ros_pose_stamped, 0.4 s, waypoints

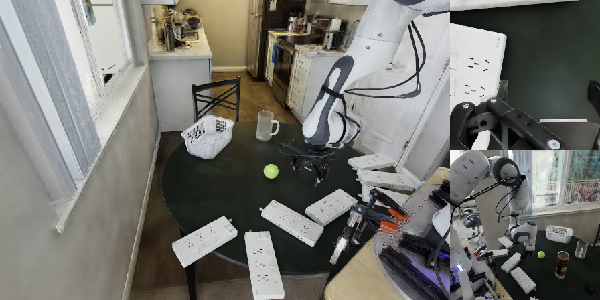R 451 -60 102, -3 13 -99, 99 12 -1, 85. Camera 56 644 738, 66 -51 -55, -60 -80 1
pose: {position: {x: 0.4507, y: -0.0601, z: 0.1015}, orientation: {x: -0.664, y: -0.745, z: -0.040, w: 0.054}}
gripper: {position: 0.0852}

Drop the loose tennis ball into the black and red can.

pose: {position: {x: 0.6246, y: -0.0648, z: 0.1095}, orientation: {x: -0.462, y: -0.887, z: -0.002, w: 0.004}}
gripper: {position: 0.0876}
